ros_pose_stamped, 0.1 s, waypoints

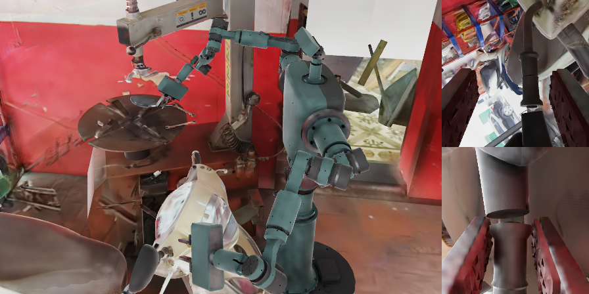R 573 -626 106, 64 19 -75, -62 -46 -64, 19. L 495 637 384, 52 -71 -48, 3 58 -82, 36. Camera 492 1561 1334, -8 -82 -56, -99 10 0
right_pose: {position: {x: 0.5728, y: -0.6256, z: 0.1063}, orientation: {x: -0.817, y: 0.455, z: -0.248, w: 0.253}}
right_gripper: {position: 0.0195}
left_pose: {position: {x: 0.4952, y: 0.6369, z: 0.3836}, orientation: {x: -0.111, y: 0.853, z: -0.447, w: 0.247}}
left_gripper: {position: 0.0358}

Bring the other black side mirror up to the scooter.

right_pose: {position: {x: 0.5894, y: -0.5847, z: 0.1314}, orientation: {x: -0.820, y: 0.450, z: -0.248, w: 0.251}}
right_gripper: {position: 0.0000}
left_pose: {position: {x: 0.4956, y: 0.6372, z: 0.3837}, orientation: {x: -0.112, y: 0.852, z: -0.450, w: 0.244}}
